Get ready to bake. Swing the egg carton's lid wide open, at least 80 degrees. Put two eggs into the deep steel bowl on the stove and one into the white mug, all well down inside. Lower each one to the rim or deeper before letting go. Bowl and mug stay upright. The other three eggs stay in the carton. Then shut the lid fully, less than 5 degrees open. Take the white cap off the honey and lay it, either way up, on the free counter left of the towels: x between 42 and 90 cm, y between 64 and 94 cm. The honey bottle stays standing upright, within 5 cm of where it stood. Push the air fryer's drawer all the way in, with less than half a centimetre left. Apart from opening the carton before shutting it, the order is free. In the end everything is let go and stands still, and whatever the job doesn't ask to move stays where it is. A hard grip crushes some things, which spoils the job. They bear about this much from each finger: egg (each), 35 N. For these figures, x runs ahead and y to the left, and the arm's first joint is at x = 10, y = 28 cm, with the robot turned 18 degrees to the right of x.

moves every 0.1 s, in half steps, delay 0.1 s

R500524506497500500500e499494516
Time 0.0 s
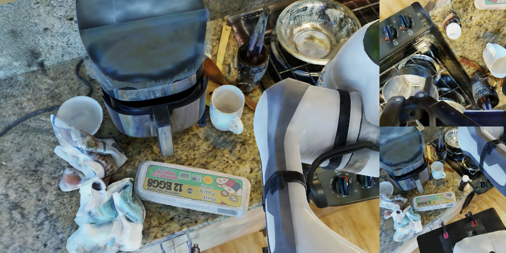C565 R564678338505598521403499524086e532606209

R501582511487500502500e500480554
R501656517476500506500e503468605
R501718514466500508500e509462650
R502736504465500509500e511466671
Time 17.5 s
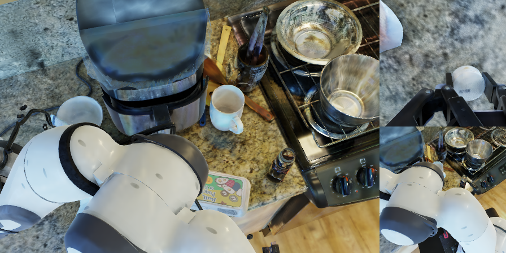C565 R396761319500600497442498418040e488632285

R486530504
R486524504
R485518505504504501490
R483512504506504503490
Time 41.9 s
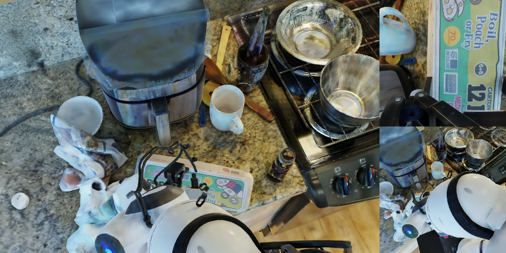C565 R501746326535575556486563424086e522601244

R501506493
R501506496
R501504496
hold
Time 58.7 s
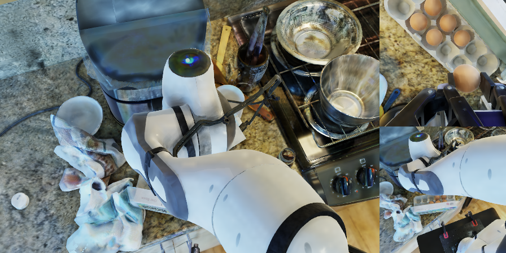C565 R499724336494600492417491446036e534600243

R518498492495498493500
R515496495497498495500
R510496498
R504494501
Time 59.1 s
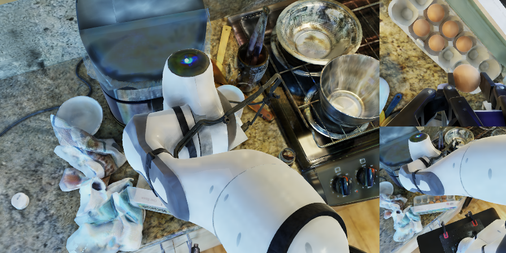C565 R501725335497599490417492445036e534600243

R500494503
R497494503
R497496503
hold
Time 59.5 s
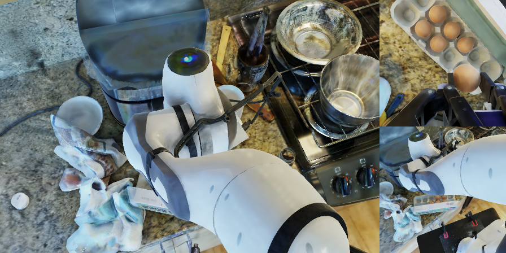C565 R502724335498599490417493445036e534600243

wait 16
R506498508500502500500e499500504
R525492535501506501500e495502517
R554482578501512501500e488504540
R593472624504518501500e484506569
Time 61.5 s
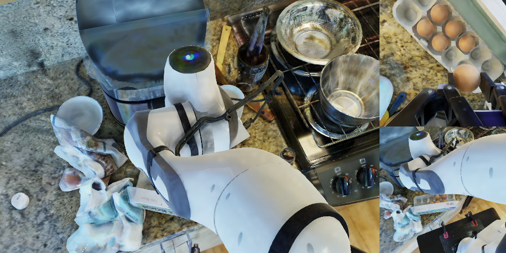C565 R503723337497600491416493446036e534600244

R637468662503522500500e485514601
R681470685503524500500e492522629
R722476693503526500500e506532650
R667492643500518500500e506530623
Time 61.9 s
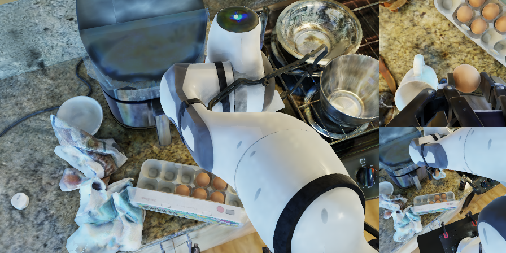C565 R524716358496600496409495459036e533602252

R689498634500518500500e520538628
R714500624500520500500e537548630
R758496620501522501500e559560633
R696500589501514501500e550550603
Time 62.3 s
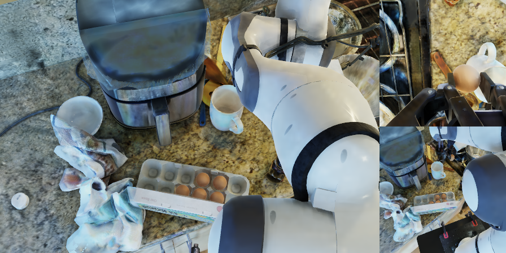C565 R557714376498600498404498471036e537606267

R704506572501514501500e561556597
R697510555501512501500e564560587
R699508544503512500500e570562581
R683510532503510500500e568560568
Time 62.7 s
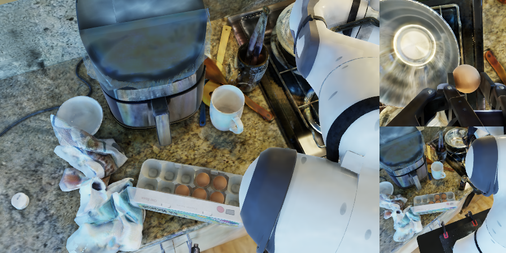C565 R591713383500600499402500482036e545612278

R633512525501506501500e551550554
R569512524e531536541
R521510527
R497506524
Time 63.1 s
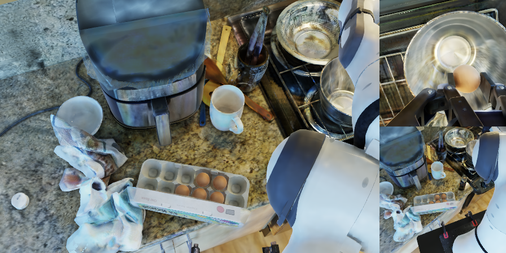C565 R613713384500600500401500488036e553617284

R493504520500494503500
R495504514
R502504507
R504504501
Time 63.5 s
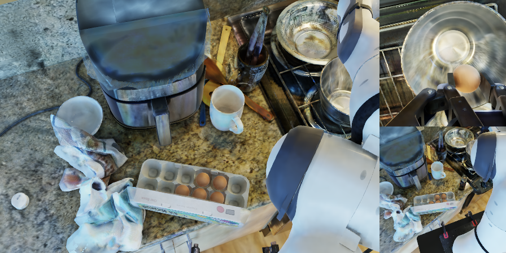C565 R611714387499600500401499486036e553619286

R505502497
R504500496
hold
hold
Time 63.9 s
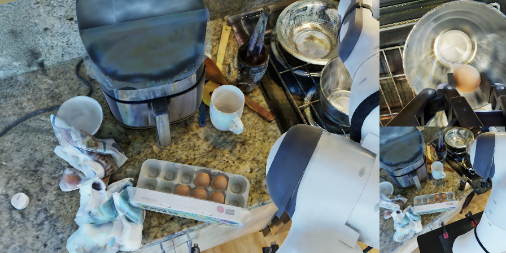C565 R612714387499600500401499485036e553619287

R496500499
R496500499
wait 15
R503538497e503504505
R505630488e511524523
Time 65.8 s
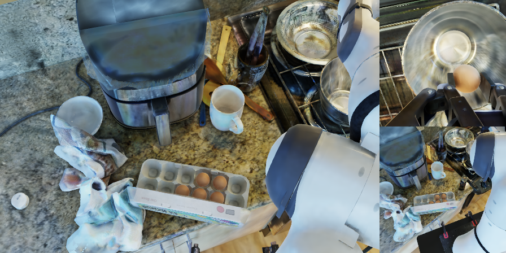C565 R612715387499600499401499485036e553620287

R507716477e521544543
R508732473e523552550
R509674481e521544543
R511594497
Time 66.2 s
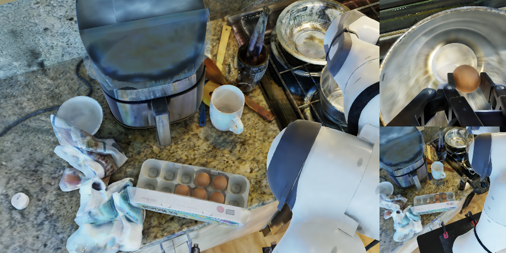C565 R611739382498600498401498487036e555623291

R511526512505496497500
R511494518507496498500
R509496514506496500500
R508500512504496498500
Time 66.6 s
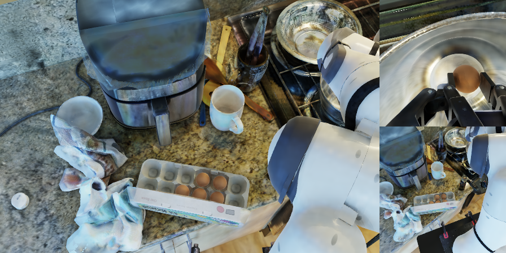C565 R612747381499600498401499488036e556626293

R506502511
R503502508
R502502507
R502504504
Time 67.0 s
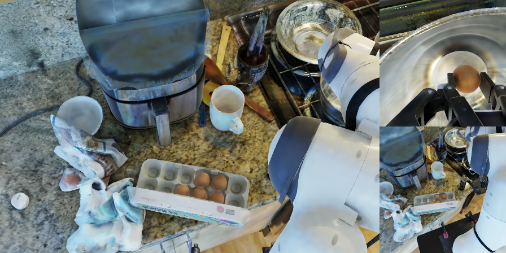C565 R612746382500600500401500486036e556626293

R500504503
R501504501
R501504501
R501502501
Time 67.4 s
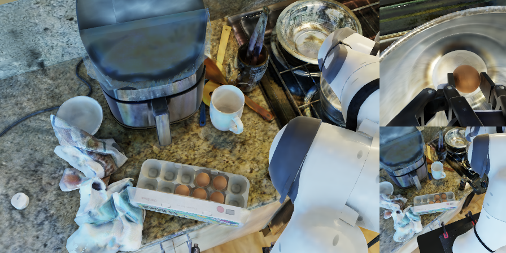C565 R612747382499600500401499486036e556626293

R501502501
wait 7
R501498499500500500510
R501496499500500500510
R501450499500500500507
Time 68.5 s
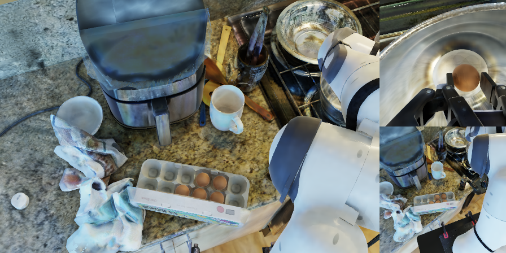C565 R612747382500600500401500486042e556626293

R500402497
R485370487
R467354471
R441382452496514502500
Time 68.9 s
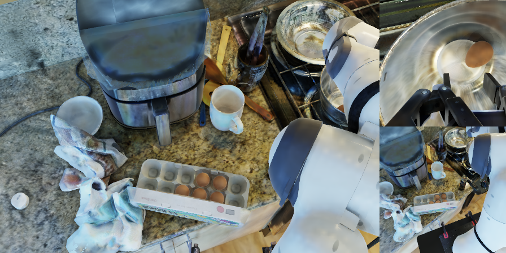C565 R613736385500600502401500485046e555623291

R419418441496528502500
R402462429493534502500
R393490421493536502500
R396502418493534502500
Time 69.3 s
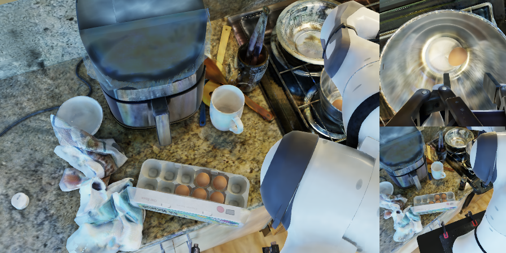C565 R604724382499600502400499496046e550615283

R399504421496534499500
R403502422497534497500
R403500422500534497500
R403498422500534497500
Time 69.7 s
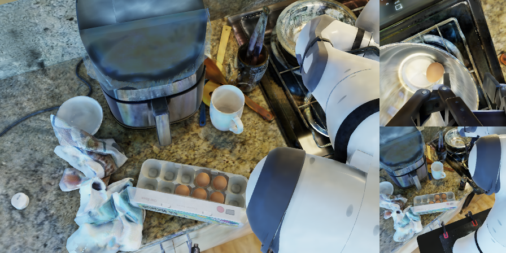C565 R591725375499600500401499511046e545610276

R403498422501534499500
R404498425501534499500
R404500425501534499500
R402500426501534499500
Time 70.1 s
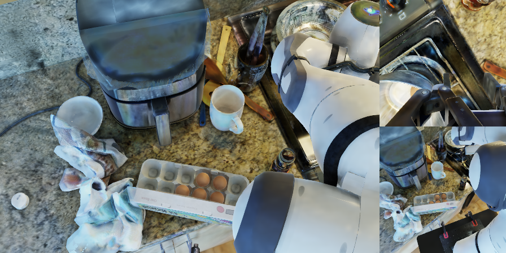C565 R578726368499600500404499527046e541606268

R402500426501534499500
R402500426501532499500
R405500426501532499500
R405500426501534499500
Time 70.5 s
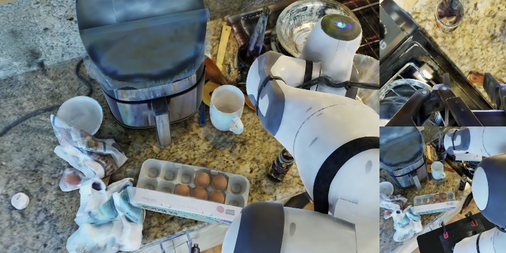C565 R564726361499600500409499541046e538603260

R407500427501534499500
R407502427501534499500
R408502429501532499500
R408502429501532499500
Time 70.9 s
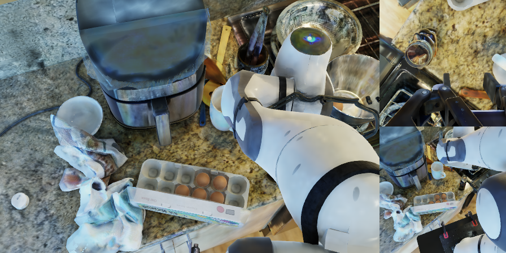C565 R551727354499600500416499555046e536602253

R411502429501534499500
R411504429501534499500
R411506429501536499500
R412512430503532500500
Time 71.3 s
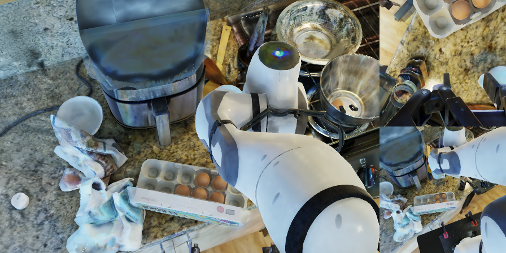C565 R538728347500600500426500567046e533601247

R411516431503530500500
R437514444501522501500
R442516448501518501500
R449518452500516503500
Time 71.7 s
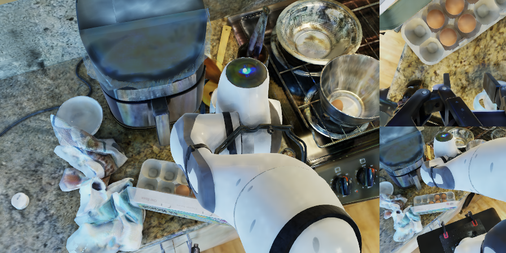C565 R526730341501600500434501575046e531600242

R448518453500516503500
R459514458500514503500
R464512462501512501500
R470510465501512501500
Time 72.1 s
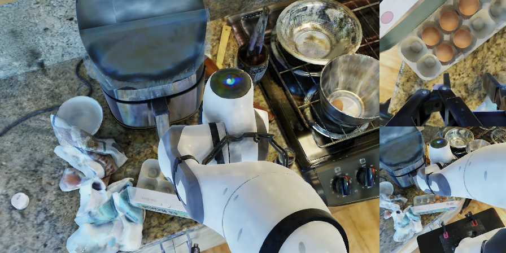C565 R520733338501600500437501578046e530600241

R470510465501510501500
R471510466500510503500
R474508469500510503500
R477508469500510503500
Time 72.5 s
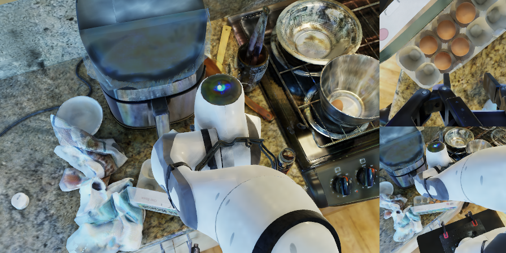C565 R517734336501600500439501580046e530600241

R477508469500510503500
R477508469500508503500
R480506471501508501500
R486504474501506501500
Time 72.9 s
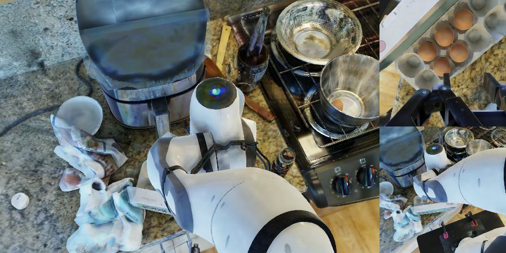C565 R514735335501600500441500581046e529600241

R492502476501506501500
R494502476500506503500
R496500478500506503500
R496500478
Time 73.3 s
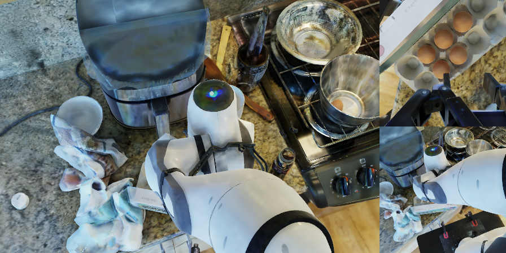C565 R514736334501600500442500581046e529600240

R496500480
R496498486
R498498493
hold
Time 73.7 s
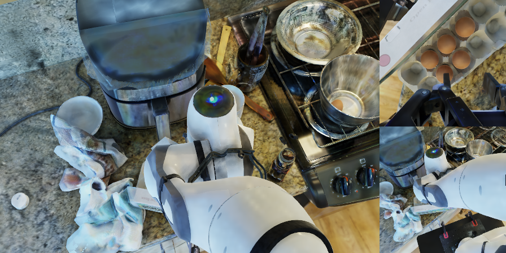C565 R513736332500600500443500582046e529600238

hold
hold
hold
hold
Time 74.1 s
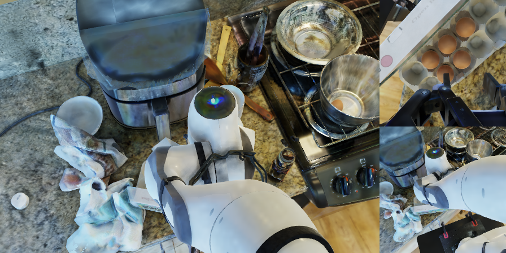C565 R513735331500600501444499583046e530600237

hold
hold
hold
hold
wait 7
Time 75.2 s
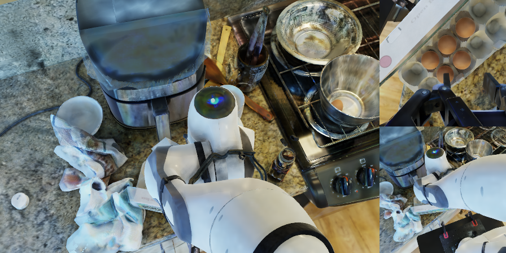C565 R513736332500600501444499583046e529600238

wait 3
R501512501e499500513
R502546507e499502550
R499588513e496506598
R499626510e494516639
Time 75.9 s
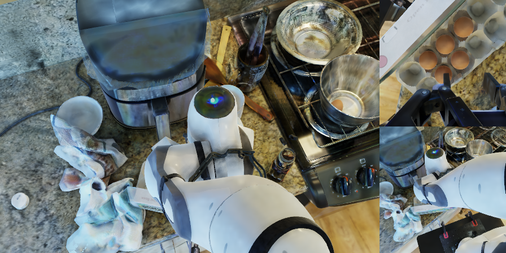C565 R513738333499600501444498583046e529601241

R500642503e493524652
R500622497e493526631
R498580496e495520587
R499538499
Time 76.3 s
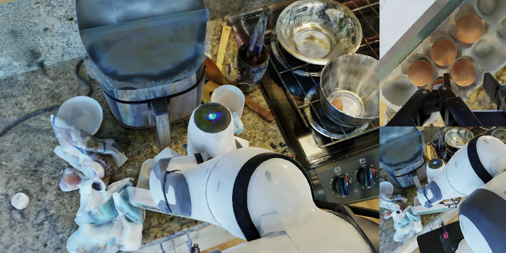C565 R512755333499600500443499582046e529603258

R500508506
R502494507
R501496501
hold
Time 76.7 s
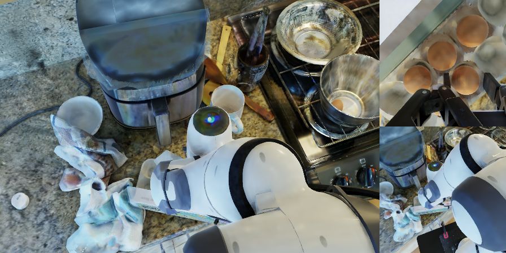C565 R512759333499600500443499582046e528604263

hold
hold
hold
hold
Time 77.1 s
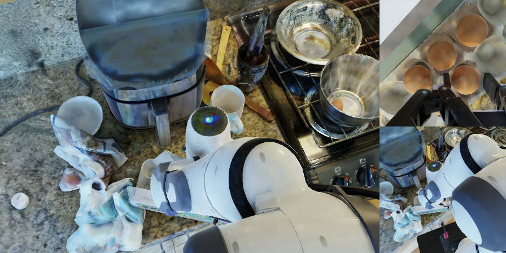C565 R512759333499600500443500582046e528604263

hold
hold
hold
hold
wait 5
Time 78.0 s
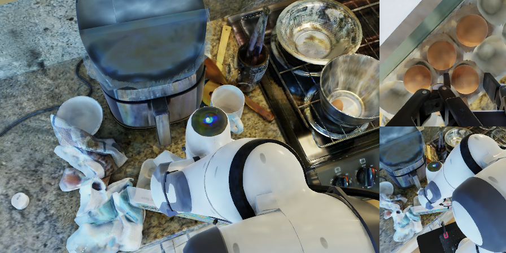C565 R512758333500600500443499582046e528604263

hold
hold
R500500503500498500489
R500500503500498500489
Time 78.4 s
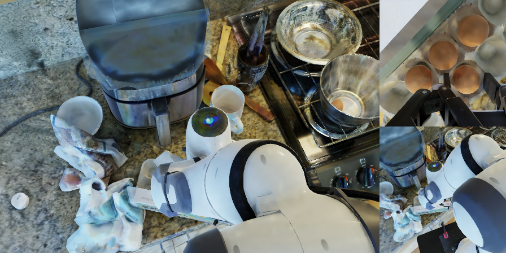C565 R512758333500600500443499582044e528604262

R500500503500498500493
hold
hold
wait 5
R500488500
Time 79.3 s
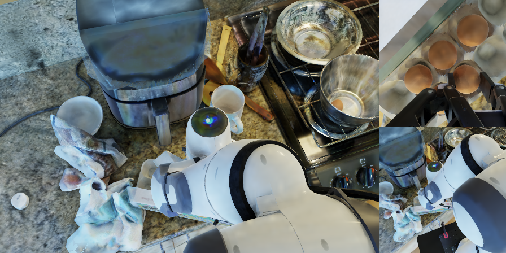C565 R512758333500600501443499582036e528604262

R500474500
R500444500
R500418497
R500382494
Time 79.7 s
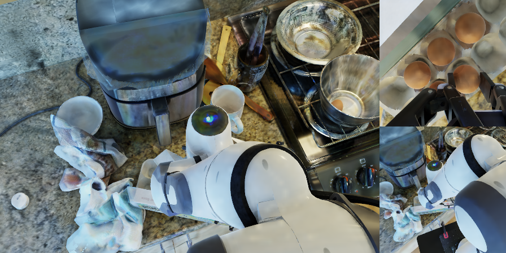C565 R512755334500600501442499582036e529603259

R497356492
R495338490
R492332488
R489378485
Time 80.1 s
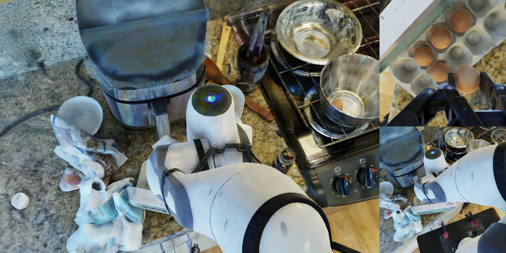C565 R514736335501600501442500582036e530601243

R488428484
R486472482496500504500
R485498484493500505500
R485506490495500503500
